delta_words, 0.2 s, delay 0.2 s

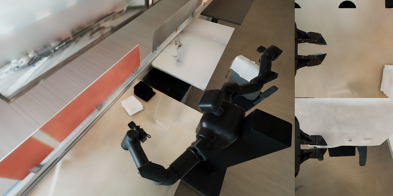R 1151 940 1034, 33 93 18, 81 -38 44, 9. L -44 1122 356, 0 100 1, 77 -1 63, 32. Camera 1268, 0 82 57, 100 0 0

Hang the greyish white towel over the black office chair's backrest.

R right 2 down 11 away 2 tipaway 0 close 9 L right 0 tipaway 0 open 1
